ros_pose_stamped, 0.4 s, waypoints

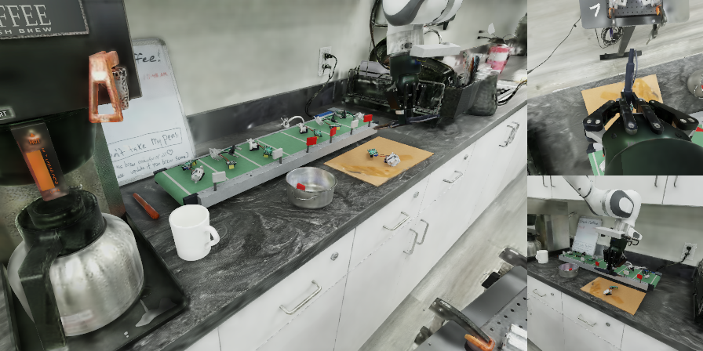R 534 -123 144, -29 3 -95, 8 100 1, 20. Camera 46 625 425, 75 -45 -49, -52 -86 -1
pose: {position: {x: 0.5343, y: -0.1225, z: 0.1442}, orientation: {x: -0.038, y: -0.988, z: -0.012, w: 0.150}}
gripper: {position: 0.0198}

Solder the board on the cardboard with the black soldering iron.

pose: {position: {x: 0.5478, y: -0.2042, z: 0.0690}, orientation: {x: 0.072, y: -0.995, z: -0.005, w: -0.062}}
gripper: {position: 0.0001}
